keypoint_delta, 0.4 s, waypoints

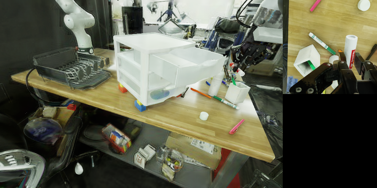R 402 209 527, -4 99 17, -98 -7 20, 17. Camera 438, 1 54 84, 100 -2 0

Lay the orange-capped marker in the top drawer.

R436393471476498509509499502
